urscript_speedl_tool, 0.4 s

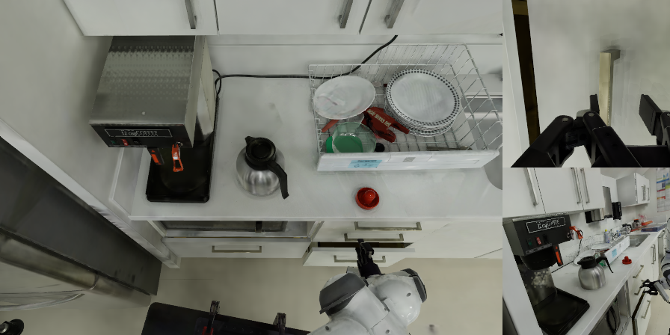R 408 1272 301, -3 49 87, 1 -87 49, 46. Camera 1023, -1 89 45, 100 1 0

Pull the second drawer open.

speedl(in_tool([0.000, 0.000, 0.048, 0.01, 0.00, 0.00]), a=5)
rq_move(123)
